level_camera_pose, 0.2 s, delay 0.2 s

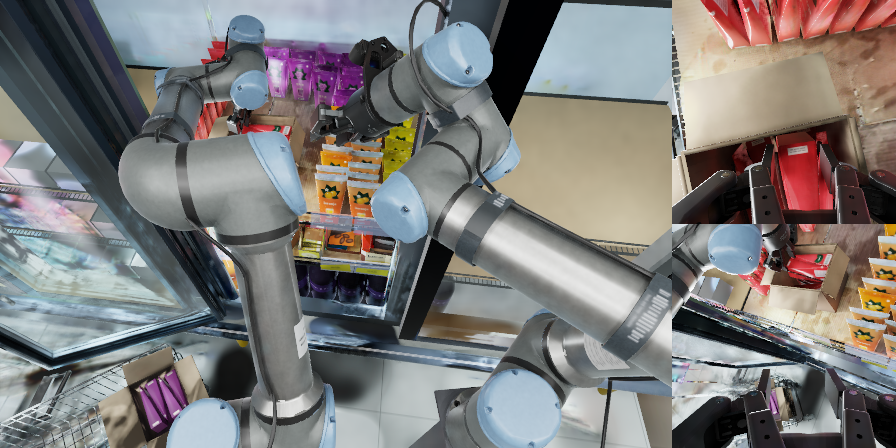R -24 522 543, -55 76 35, 83 48 27, 48. L -270 781 850, -25 96 8, 31 0 95, 41. Camera 928, -1 83 56, 100 2 0
R494631386445576535583548527048 L433695463475596508531500595041

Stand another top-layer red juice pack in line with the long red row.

L433696463475596508531500595041
